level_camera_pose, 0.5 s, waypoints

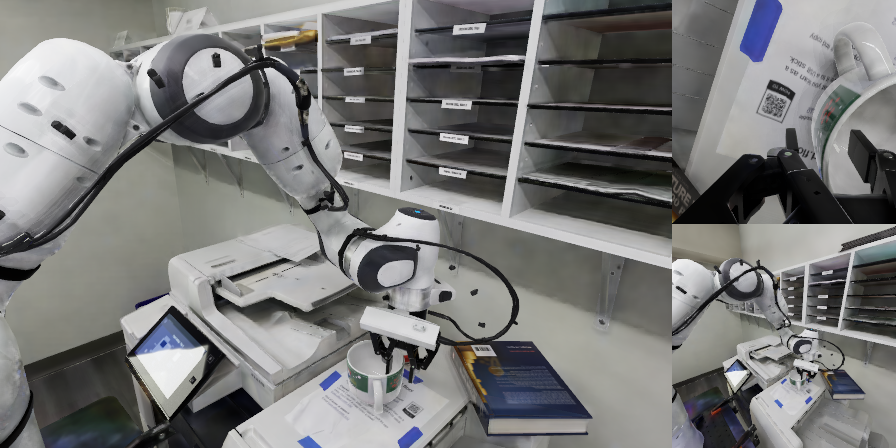R 126 561 678, -4 100 1, -90 -4 43, 44. Camera 632, 0 33 94, 100 1 0
R531640419496600501410496543044

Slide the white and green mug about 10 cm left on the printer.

R532640419495600502410495544000
